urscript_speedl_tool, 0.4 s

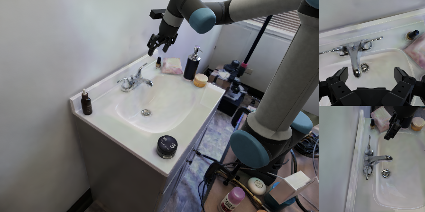R 44 403 794, -24 96 15, 72 7 70, 85. Camera 591, 9 67 73, 99 -13 0

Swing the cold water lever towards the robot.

speedl(in_tool([0.095, 0.035, 0.162, 0.02, 0.26, -0.44]), a=5)
rq_move(0)
